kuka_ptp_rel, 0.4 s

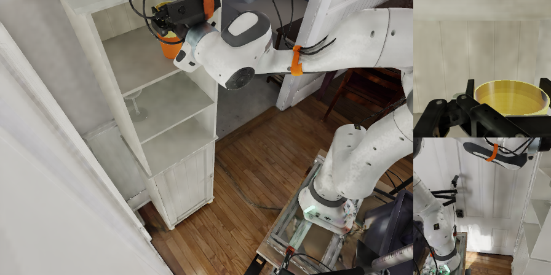R joints 22 -19 -3 -119 -111 141 -67, 638 108 1024, 96 -29 5, -29 -96 0, 77. Camera 99 598 1385, 37 -46 -81, -78 -63 0

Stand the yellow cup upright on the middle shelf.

PTP_REL {A1 -0.01, A2 0.04, A3 -0.09, A4 0.96, A5 0.95, A6 0.49, A7 -1.27}
GRIP(36.6)
